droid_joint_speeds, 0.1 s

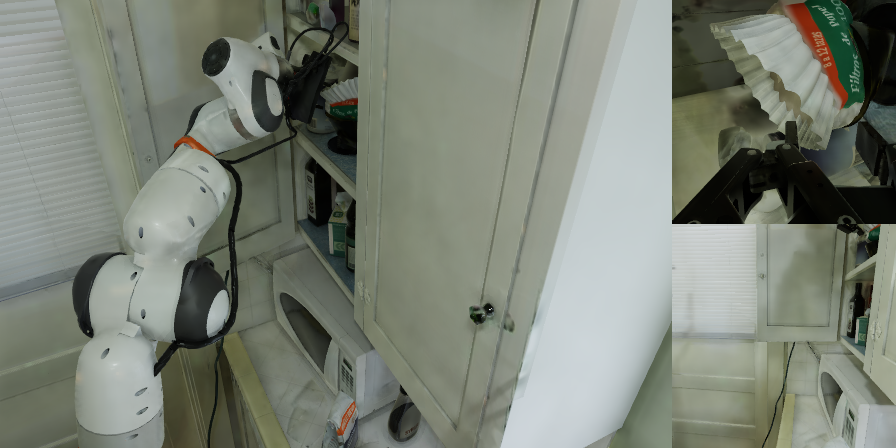R joints -8 11 15 -70 -30 140 -54, 791 19 809, 87 -20 -45, -42 20 -89, 48. Camera -285 -455 1235, 77 32 -55, 38 -93 0

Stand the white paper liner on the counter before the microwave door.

[0.00, 0.01, 0.00, 0.01, 0.01, -0.01, 0.00, 0.50]
